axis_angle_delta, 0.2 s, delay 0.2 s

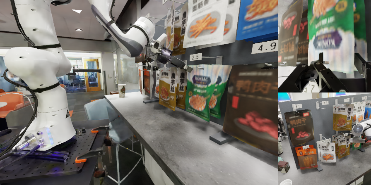R 633 -20 288, 75 -40 -53, 47 88 -1, 60. Camera 316 -531 291, 13 97 -19, 99 -14 -3

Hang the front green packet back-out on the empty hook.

position: -0.5 -1.3 -0.9; rotation: -0.06 -0.41 -0.91 3.2
